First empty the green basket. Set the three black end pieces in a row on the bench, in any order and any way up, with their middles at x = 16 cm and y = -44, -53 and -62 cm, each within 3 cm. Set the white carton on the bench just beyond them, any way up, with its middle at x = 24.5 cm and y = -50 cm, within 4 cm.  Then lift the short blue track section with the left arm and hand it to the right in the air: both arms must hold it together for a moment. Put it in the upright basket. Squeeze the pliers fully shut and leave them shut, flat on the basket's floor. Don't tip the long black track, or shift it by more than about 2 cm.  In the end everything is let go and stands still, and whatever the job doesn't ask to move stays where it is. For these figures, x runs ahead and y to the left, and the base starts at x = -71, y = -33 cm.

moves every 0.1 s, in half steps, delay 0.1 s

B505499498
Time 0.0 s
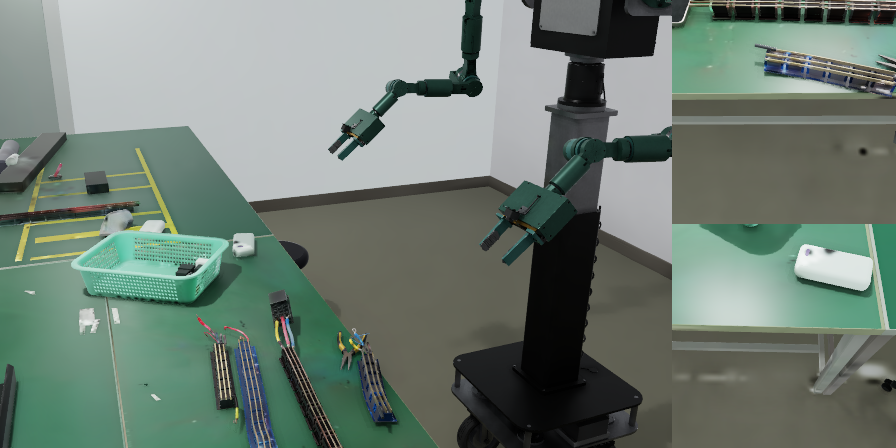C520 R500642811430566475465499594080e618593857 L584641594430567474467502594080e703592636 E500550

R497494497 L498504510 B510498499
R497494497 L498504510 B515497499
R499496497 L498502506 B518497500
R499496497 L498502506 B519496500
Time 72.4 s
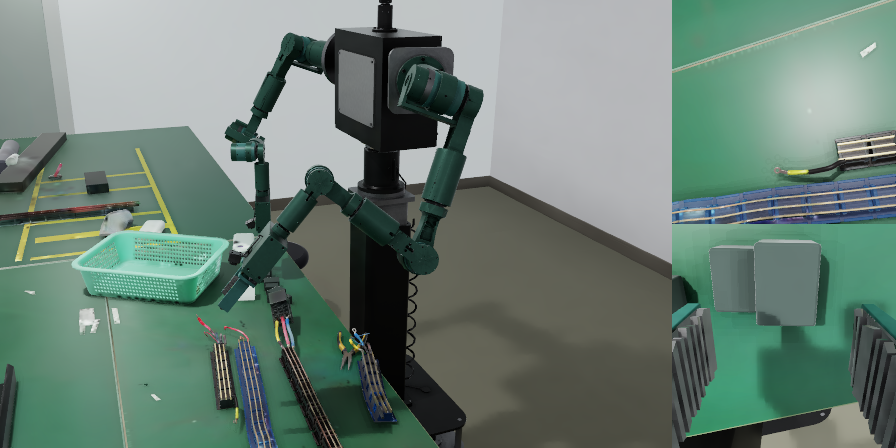C520 R446701750500600500492499600046e433634818 L445657568439577485496516599080e546641588 E500550

L559578508490540475500e551492473
L565580508492542476500e552488471
L572578508496544477500e555486470
L581576507498546478500e557482468
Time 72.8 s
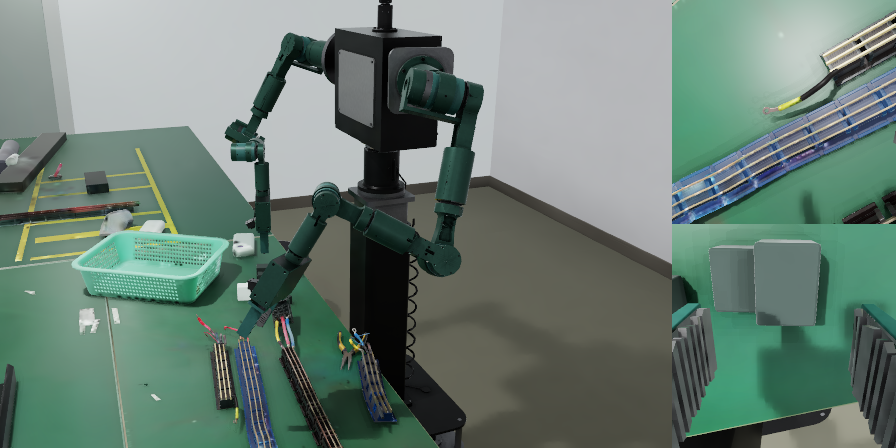C520 R446701751500600500492499600046e433634818 L460676570453588499536520591080e558638581 E500550

L587572508497546480500e557480468
L591566507499546480500e557476468
L594560506503544482500e555474470
L593552504506542485500e552470471
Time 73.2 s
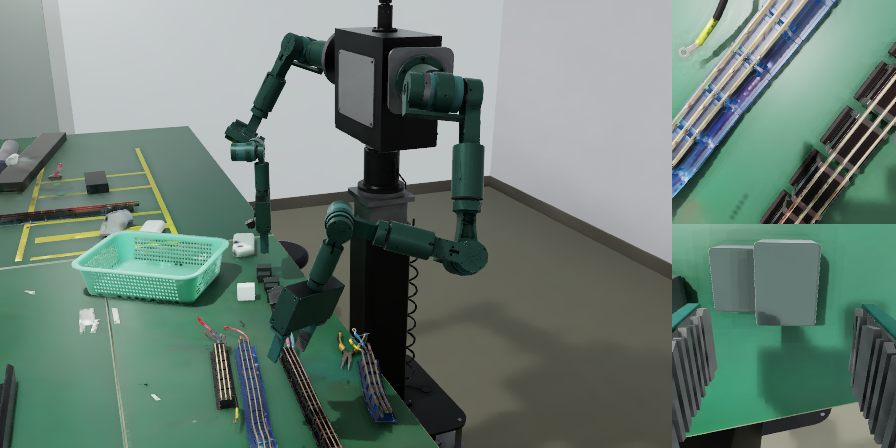C520 R446701751500600500492499600046e433634818 L478691572468594513568513572080e570633575 E500550

L593544504507540488500e552468471
L591536503508540490500e549466472
L587528503507538492500e544466474
L585522503508532495500e542464473
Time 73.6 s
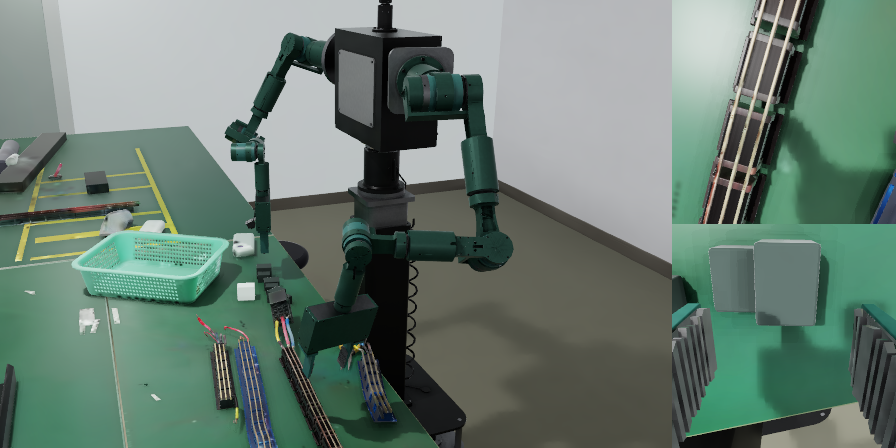C520 R446701751500600500492499600046e433634818 L496698573480595524586505551080e579627569 E500550

L579516500510530495500e539464476
L574512498510528497500e532466478
L563506497509524499500e529466479
L555504497508520501500e524470481
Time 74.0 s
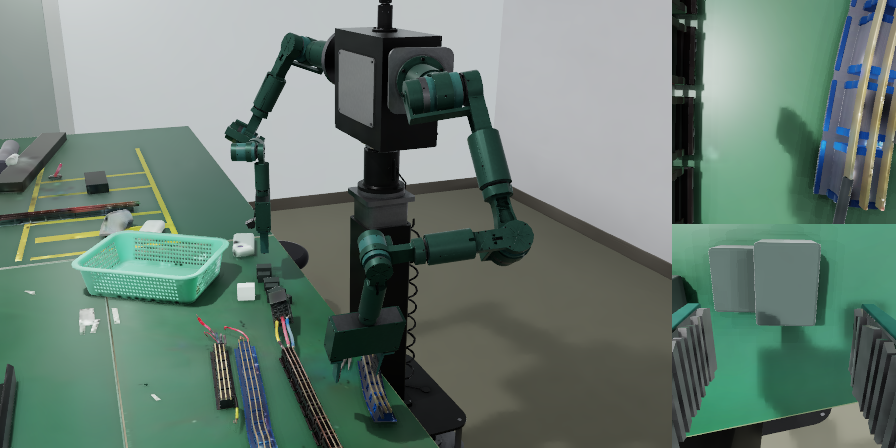C520 R446701751500600500492499600046e433634818 L513702573490593535596500528080e587619564 E500550

L546502498506518500500e521474484
L539500498506514500500e516476487
L529498496506510502500e512480490
L522498498502508501500e509486493
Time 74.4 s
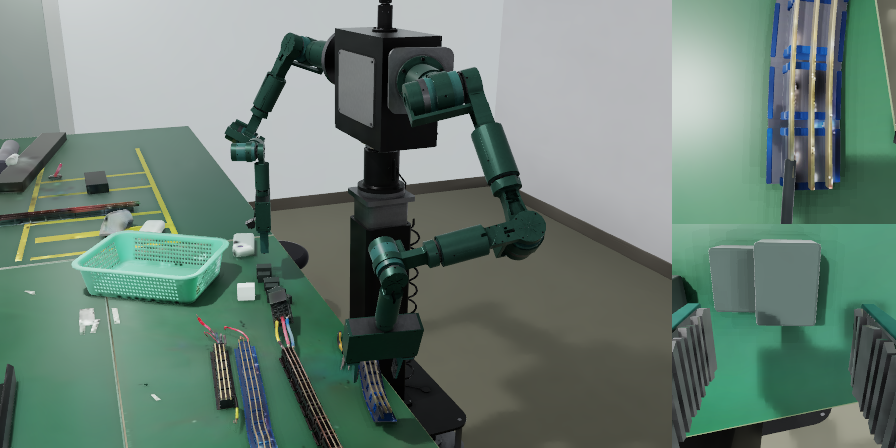C520 R446701751500600500492499600046e433634818 L521702573493591540598500517080e591615561 E500550

L513500499e504492495
L504500500e501498498
hold
hold
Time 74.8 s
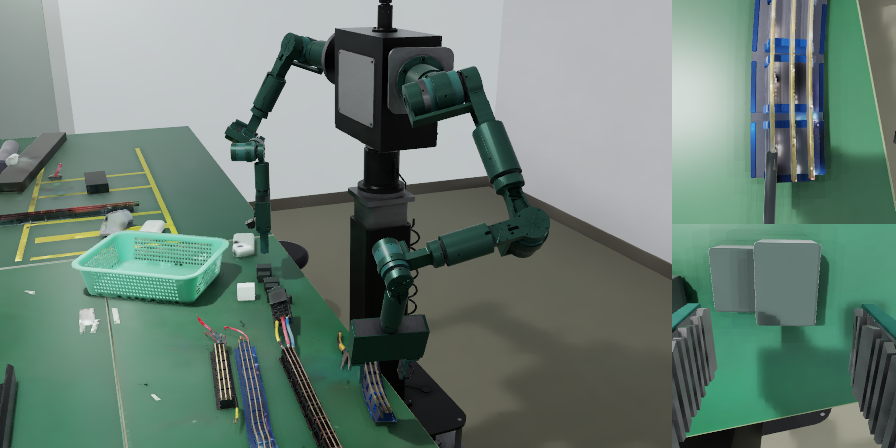C520 R446701751500600501492499600046e433634818 L523702572494591541599500515080e592613560 E500550

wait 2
L500510506502500501462
L501520513502500501462
L502524518501500498472
L501524515500500500483
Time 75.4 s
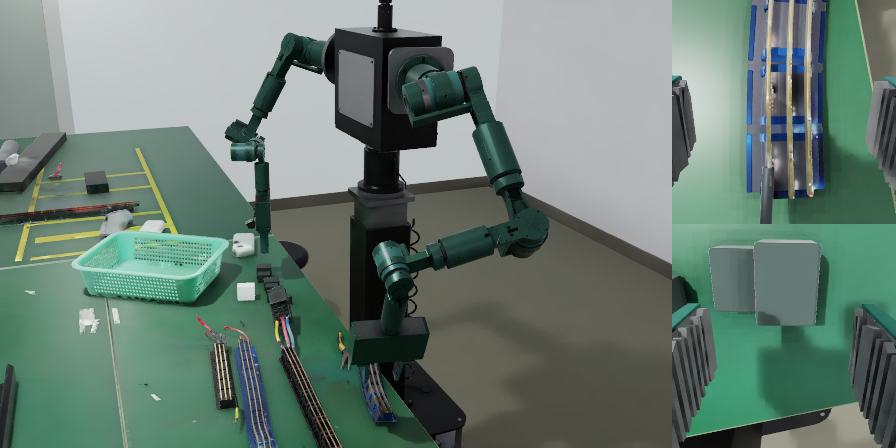C520 R446701751500600500492499600046e433634818 L524705575494591542599500515049e592615562 E500550

L501524515500502500494
L501522515
L499518513
L499520513
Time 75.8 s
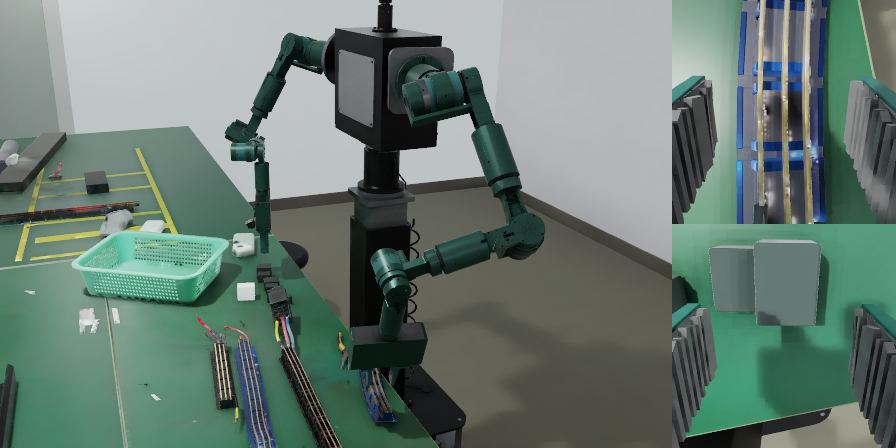C520 R446701751500600500492499600046e433634818 L524709578495591542599499514044e591617564 E500550

L498524512
L498526512
L498526512
L499526515
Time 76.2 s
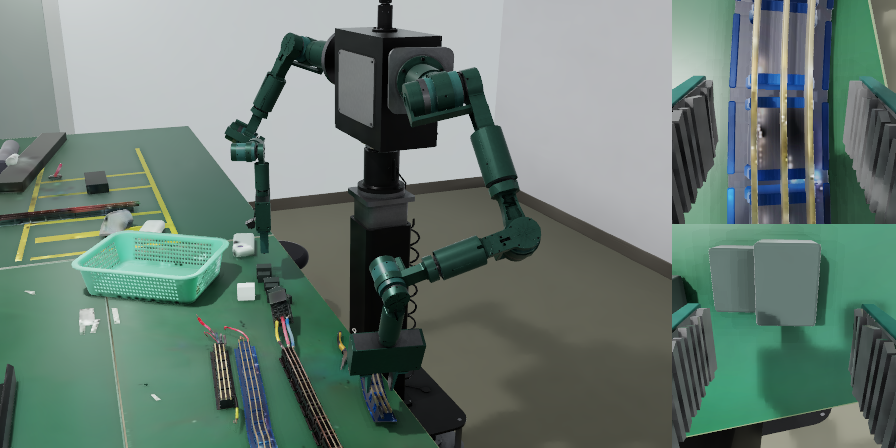C520 R446701751500600500492499600046e433634818 L523715580495591542599499514044e590620566 E500550

L497524514
L498520510
L499510504
hold
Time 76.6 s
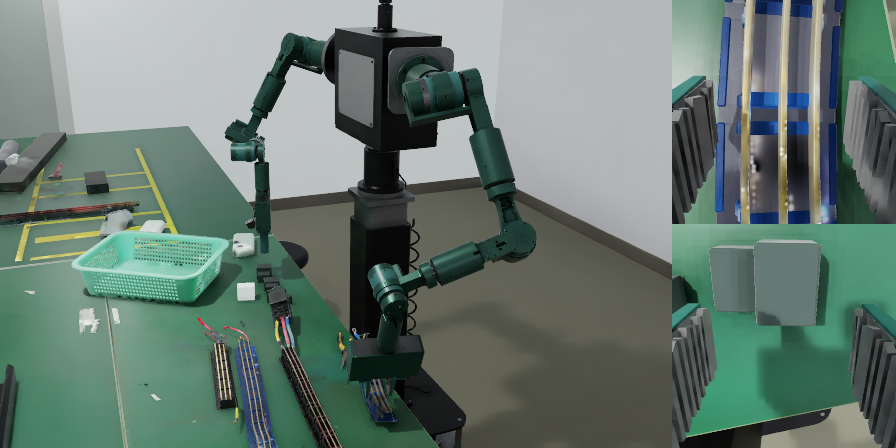C520 R446701751500600500492499600046e433634818 L523719582495591542599499514044e589622568 E500550

L500500500502500501472
L500500500502500501472
L500500500500500500481
L499500502500500500489
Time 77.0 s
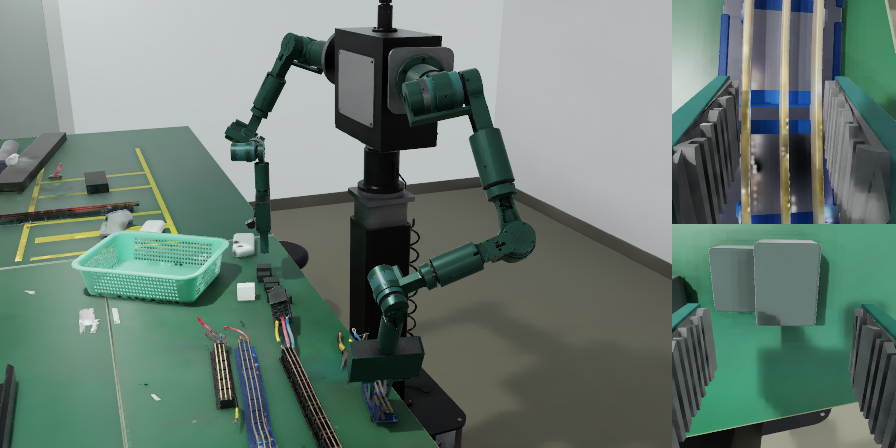C520 R446701751500600501492499600046e433634818 L523719582495591542599500514028e589622568 E500550

L500500500500500500489
L500500500500500500489
L500488500
L500476500
L500472500
L500472500
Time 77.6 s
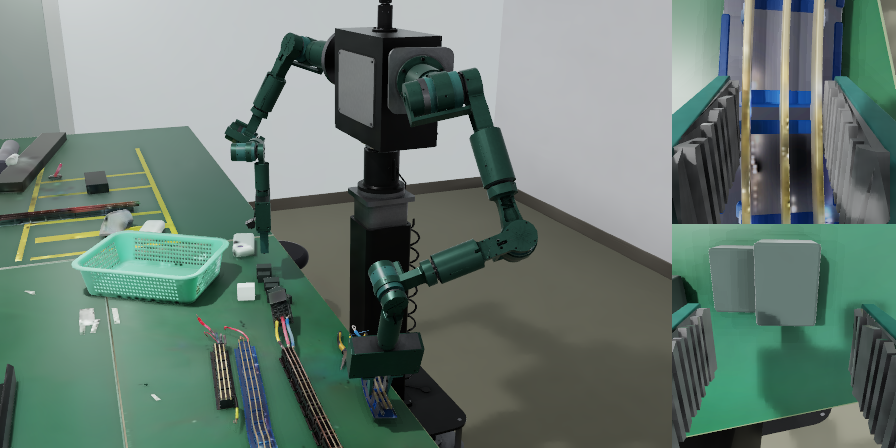C520 R446701751500600501492499600046e433634818 L523716582494591542599500514028e589621567 E500550

L500472500
L502480501
L502480501
L500476500
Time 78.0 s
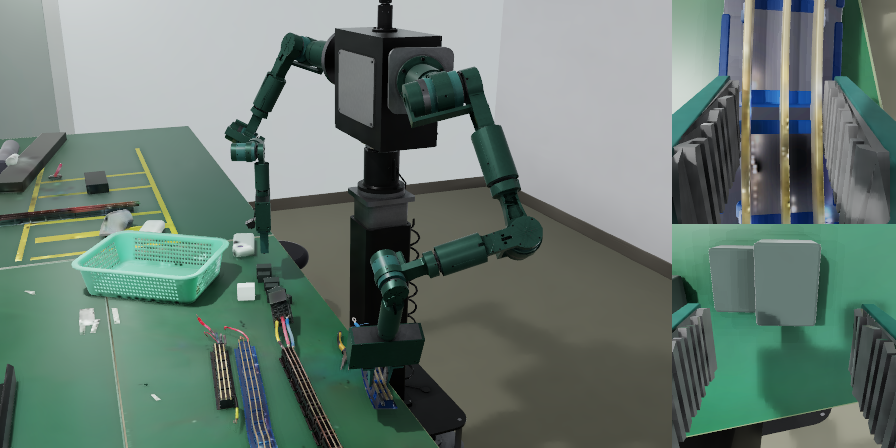C520 R446701751500600501492499600046e433634818 L523711582494591542599500514028e591619566 E500550

L501472498
L501472498
L500472500
L500480500
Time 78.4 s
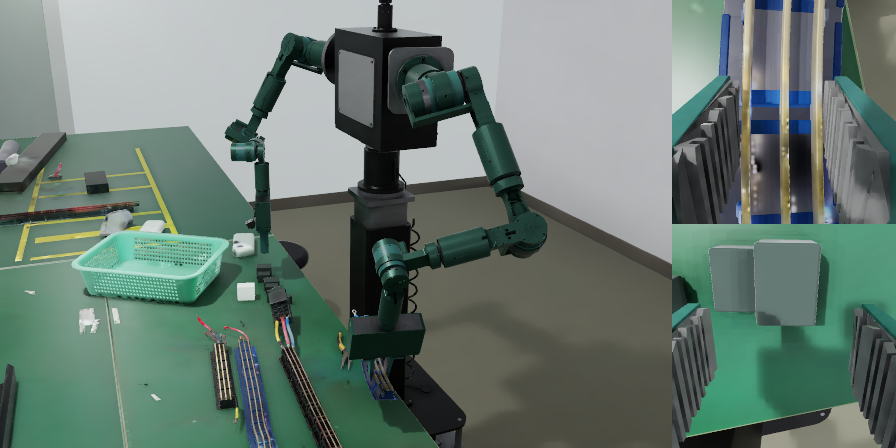C520 R446701751500600501492499600046e433634818 L523704582494591542599500514028e592616564 E500550

L500492500
hold
hold
hold
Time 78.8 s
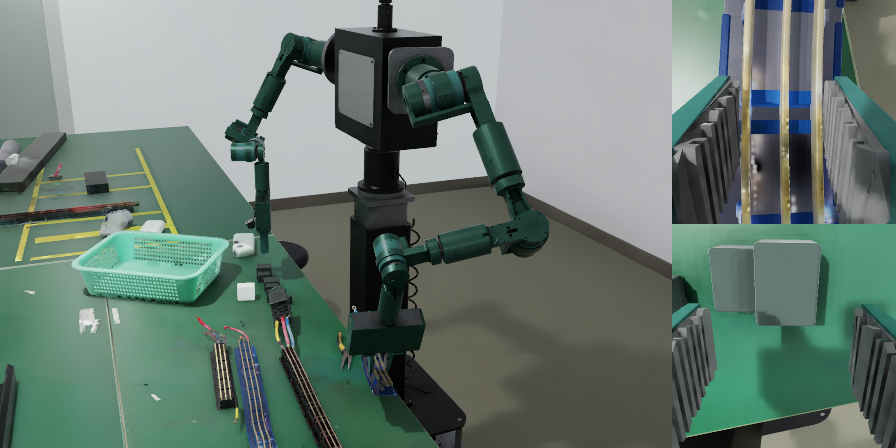C520 R446701751500600501492499600046e432633818 L523703582494591542599500514028e593615563 E500550

R500498496498498499500e496498500
R500494483496488499500e490494494
R500490468492478499500e482488485
R500486451488468498500e474482477
R500482440487460499500e467474470
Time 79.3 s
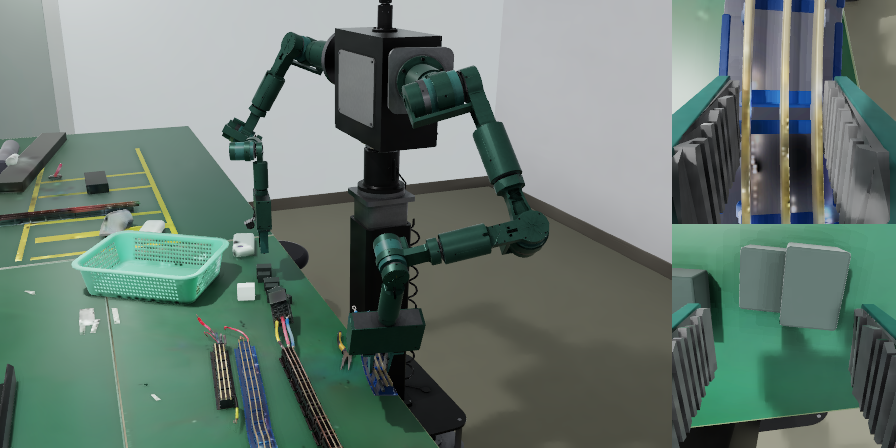C520 R445700745501600495477505597046e429631815 L523703582494591542599500514028e593615563 E500550

R499476431485452501500e461466463
R499470425482446502500e457460462
R498466422481444504500e456454459
R495464423481442505500e454448457
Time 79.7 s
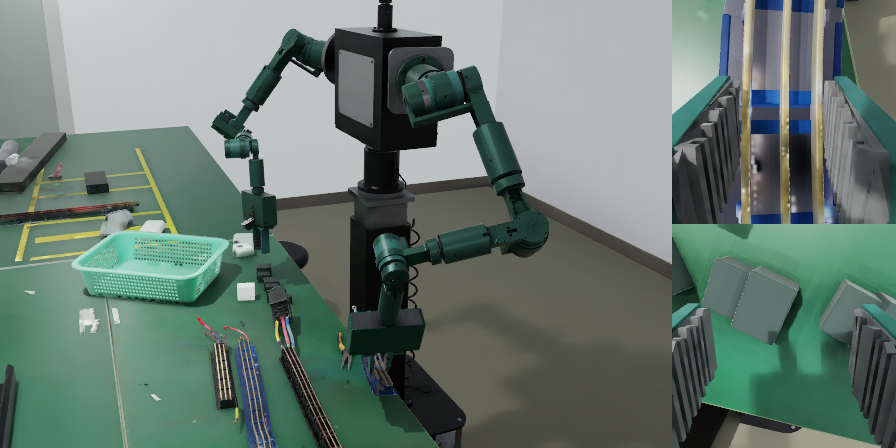C520 R445694729505599484441516579046e420622807 L523703582494591542599500514028e593615563 E500550

R491460424480440507500e453440456
R487456427481442510500e454436457
R486456430482444512500e458432458
R480454435482446514500e461430462
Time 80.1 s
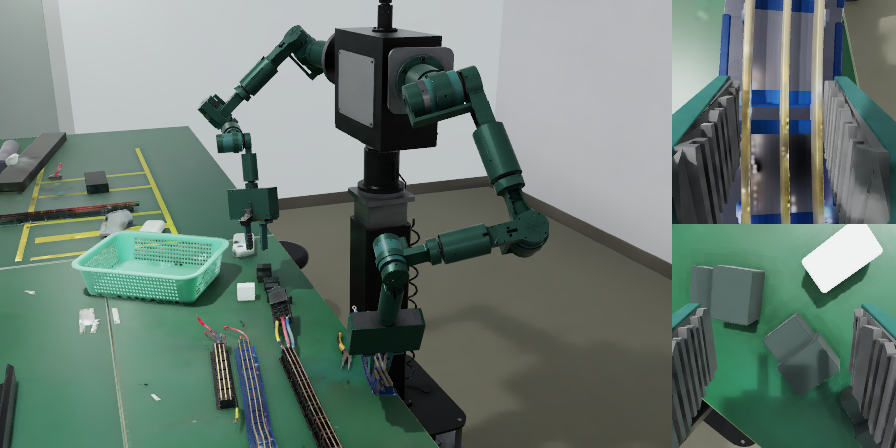C520 R443685714508596473411519542046e411610799 L523703582495591542599500514028e593615563 E500550

R476454439483450517500e466430466
R470454444485456518500e472430468
R471456448485460516500e476434474
R470460454485466516500e480440479
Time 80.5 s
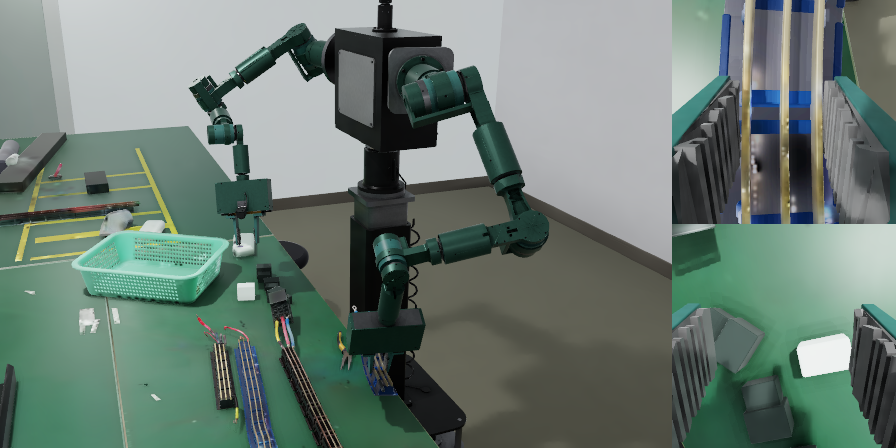C520 R437676701507593464401511507046e405596792 L523703582495591542599500514028e593615563 E500550

R473464464488472515500e485448483
R475470471491476512500e489456485
R481478478495484509500e494468489
R488486487498492506500e497482492
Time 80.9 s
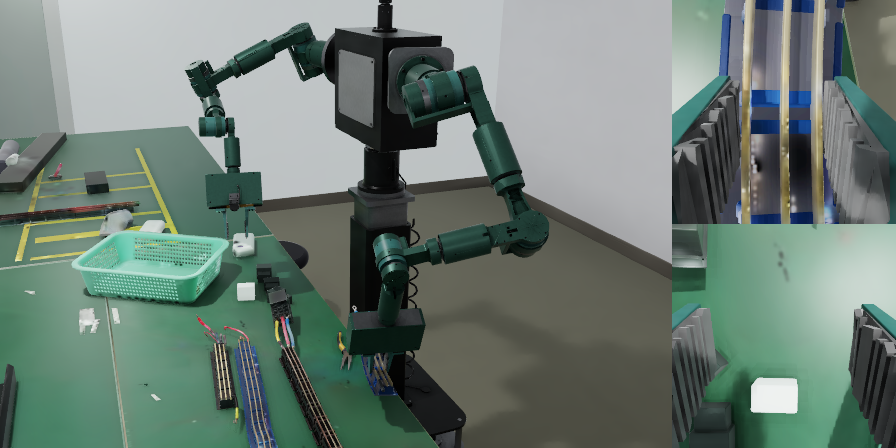C520 R431670695506591459401501489046e402586789 L523703582495591542599500514028e593615563 E500550

R498494495e499494497
hold
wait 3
L487496517e493512508
L452484559504500500490e465542523
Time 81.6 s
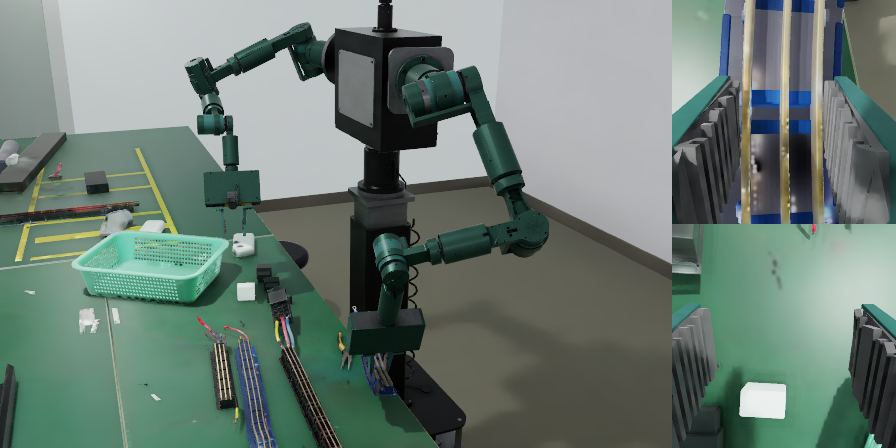C520 R431669694506591459401501487046e401585788 L523702583495591541599499514028e590619565 E500550

L410464600507500498490e427572538
L386444617e397584550
L382430604497500501490e383576553
L395428582494500504490e389556547
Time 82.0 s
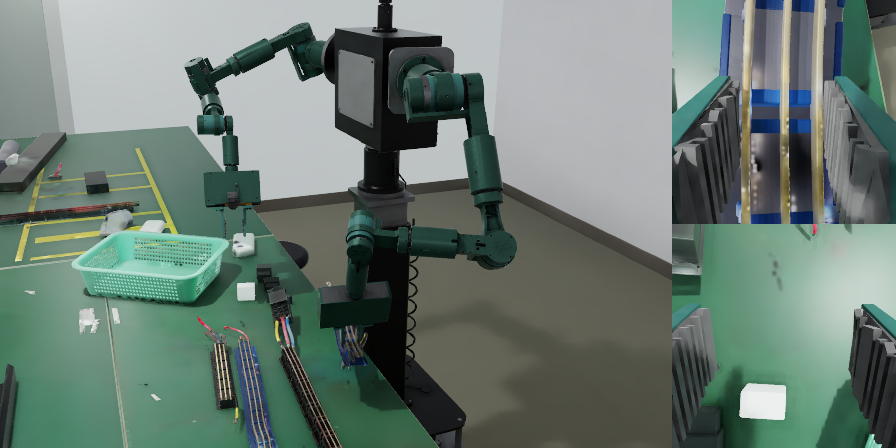C520 R431669694506591459401501487046e401585788 L502692605496590544599497516028e576630573 E500550

L432450549496500505490e426532531
L476482518e473512513
L494496504
hold
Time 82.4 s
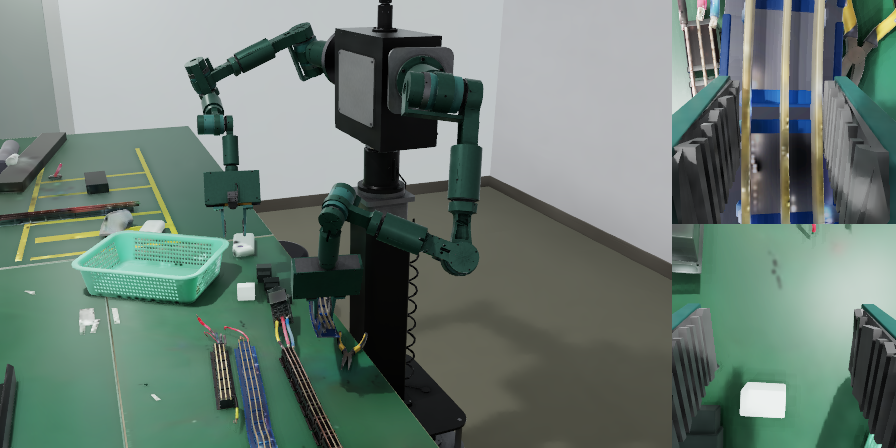C520 R431669694506591459401501488046e402585788 L493685612494590542599499515028e563636578 E500550

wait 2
L487504512e489504506
L449512549505496498490e451514522
L404518594511494498490e405522541
L370516632511496498490e365518559
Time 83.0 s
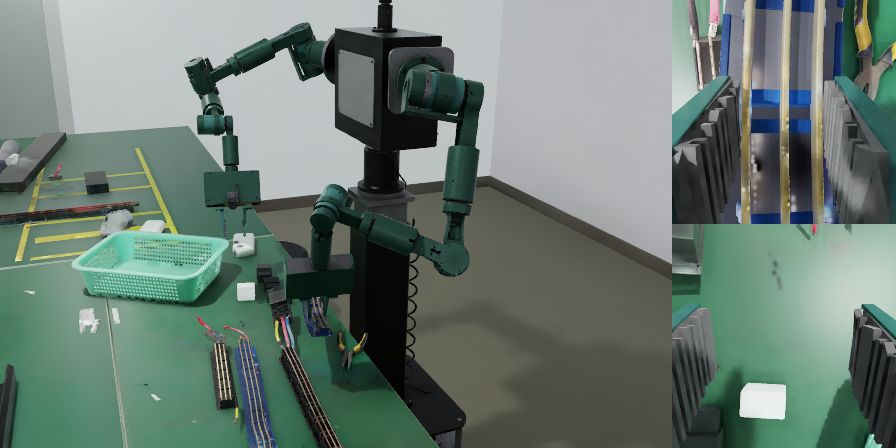C520 R431669694506591459401501487046e401585788 L483688621494589545598497519028e552638583 E500550

L344502654507498498490e335504571
L343488656e326482578
L352474644495502502490e334462579
L372466620488502504490e356448573
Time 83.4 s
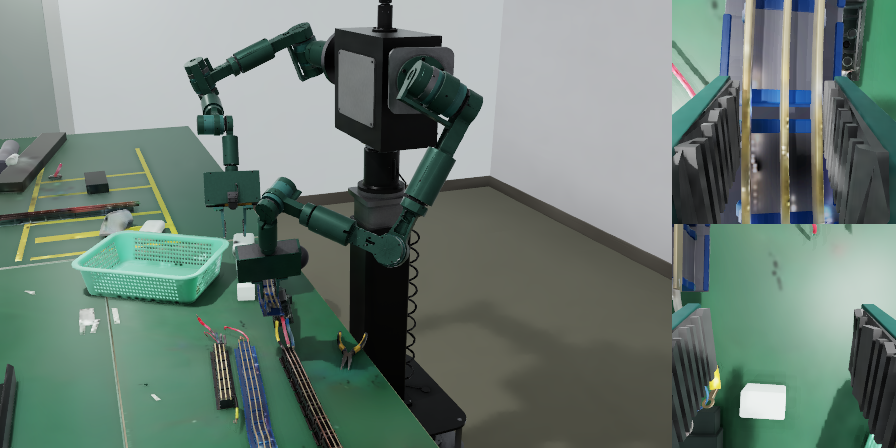C520 R431669694506591459401501487046e401585788 L451687653495588546598495520028e522636597 E500550

L394462590489502506490e389448560
L439476552493502506490e438466538
L475488520e477486515
L494496504
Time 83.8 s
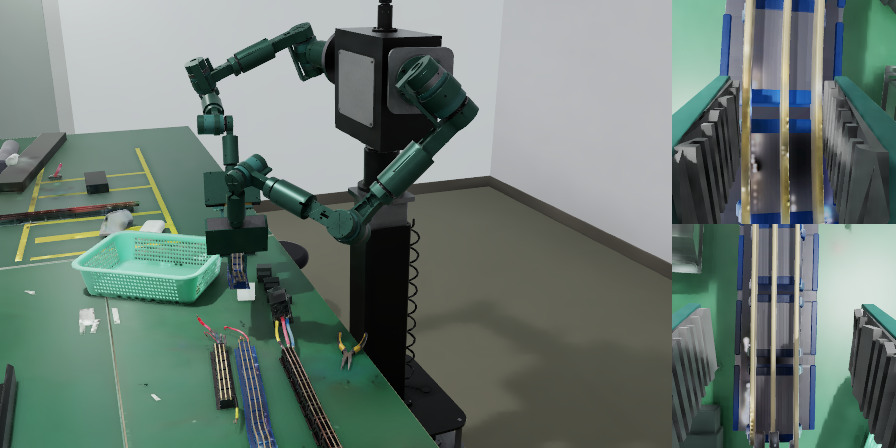C520 R431669694506591459401501488046e402585789 L436682667493591542598500518028e504629607 E500550

hold
hold
hold
R500510494
R502520488
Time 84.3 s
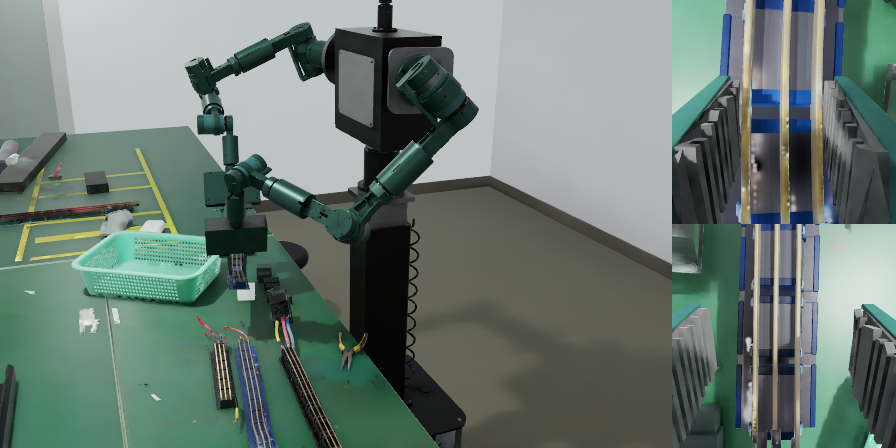C520 R431669694505591459401500488046e402585788 L436682666493591541598499519028e503629607 E500550

R504522489497500501500
R505520491
R504518491
R502516490
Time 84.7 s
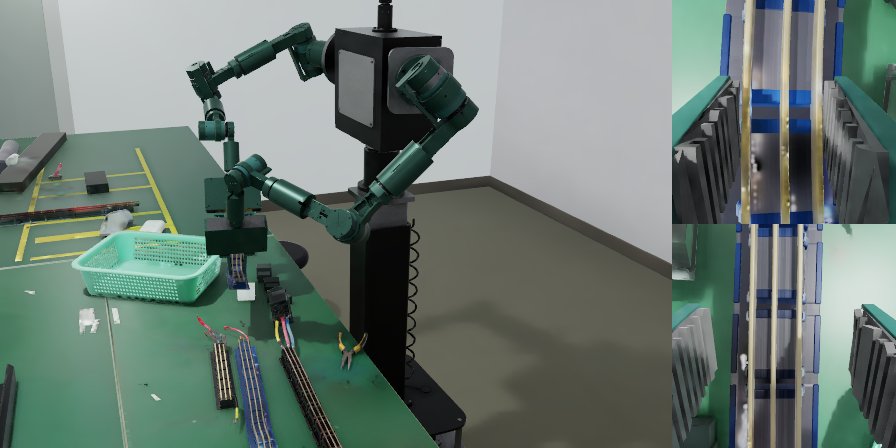C520 R431673692505590458401500488046e403588787 L436682666493591541598499519028e503629607 E500550

R503512493
R502512494
R502512494
R502512494
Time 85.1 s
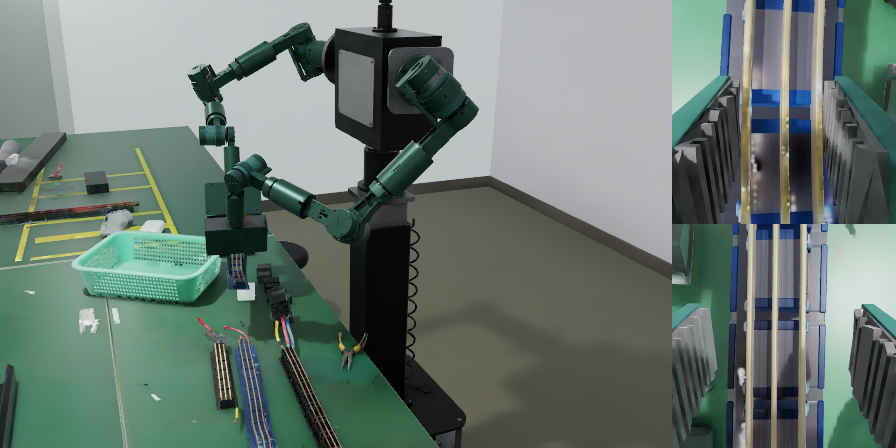C520 R432676690505590458401500488046e405590785 L436682666493591541598499519028e503629607 E500550

R502510494
R500508496
R501508496
R501508496
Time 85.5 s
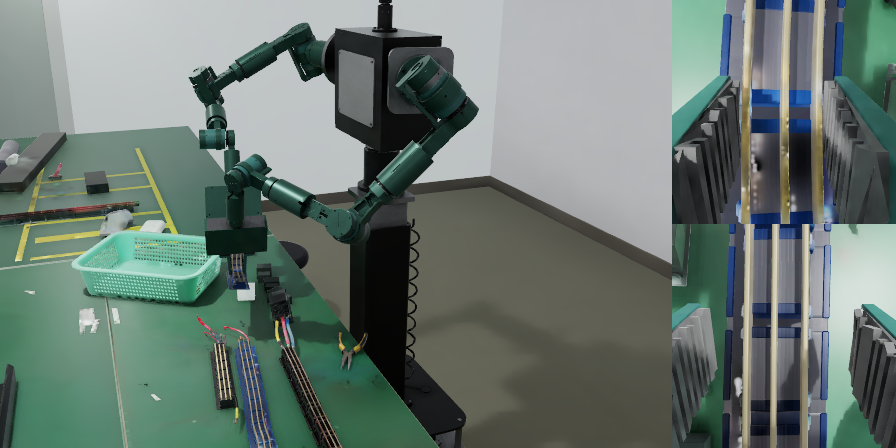C520 R432678689505590458401500488046e406591785 L436682666493591541598499519028e503629607 E500550

R501508496
R500508496
R502508494
R502508494
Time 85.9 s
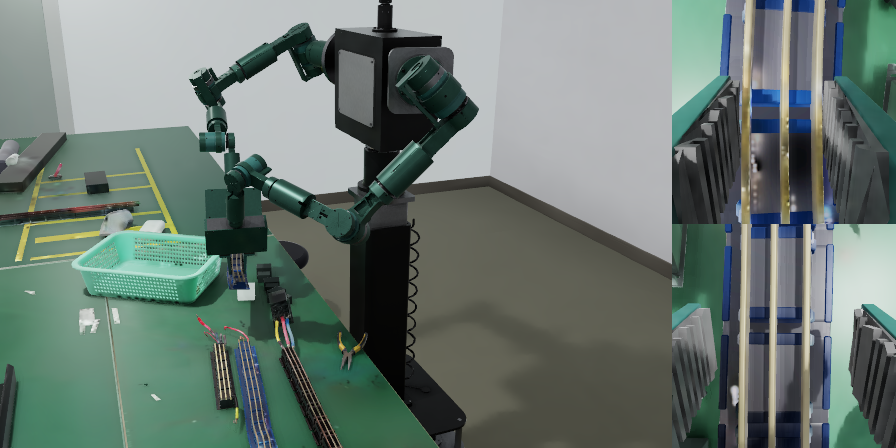C520 R432680689505591458401500488046e406592784 L436682666493591541598499519028e503629607 E500550

R501508496
R501508496
R501508496
R499506497
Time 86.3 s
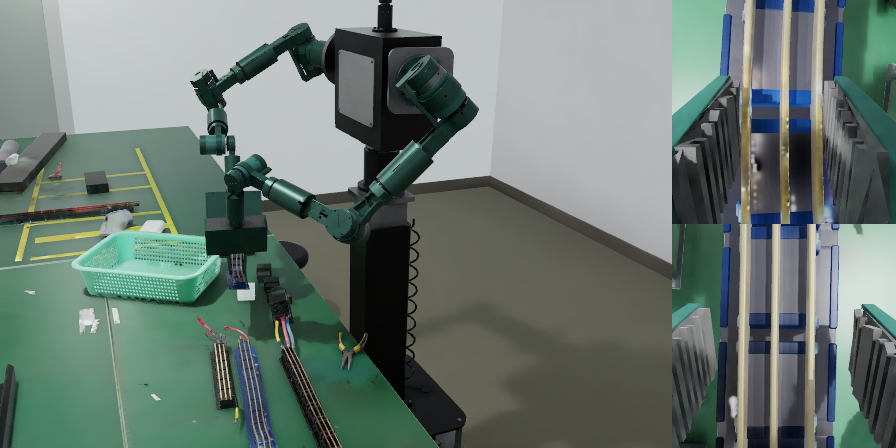C520 R432682688505591458401500488046e407593783 L436682666493591541598499519028e503629607 E500550

hold
hold
R503500499500500500470
R501500498500500500470
